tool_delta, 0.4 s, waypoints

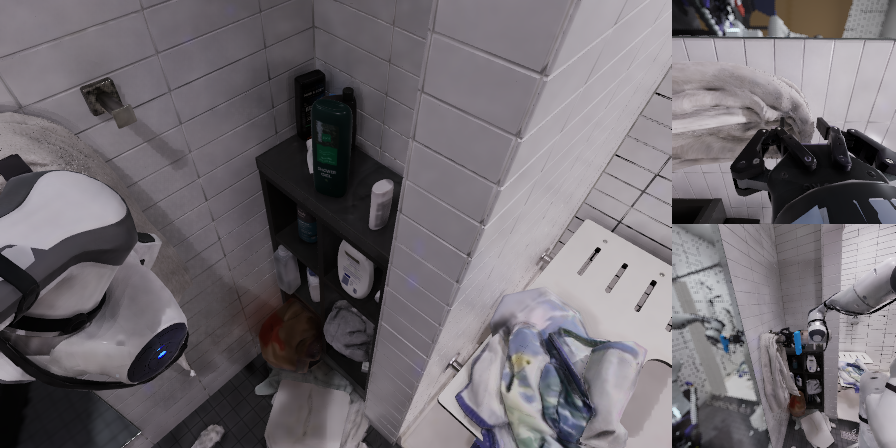R -412 398 409, -72 2 69, -1 -100 1, 60. Camera 824, 0 76 64, 100 0 0

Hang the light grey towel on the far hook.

R495506525498498500499
